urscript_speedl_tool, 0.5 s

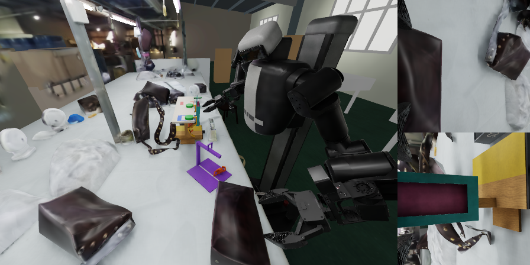R 20 418 1008, -88 47 -3, 2 -1 -100, 92. L 175 453 251, -80 57 18, 21 -3 98, 92. Camera 662, 0 52 86, 100 1 0

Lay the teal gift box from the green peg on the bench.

speedl(in_tool([0.000, 0.001, 0.000, -0.01, -0.01, 0.00]), a=5) # right
rq_move(0) # right
speedl(in_tool([0.000, 0.000, 0.000, 0.00, 0.00, 0.00]), a=5) # left
rq_move(0) # left
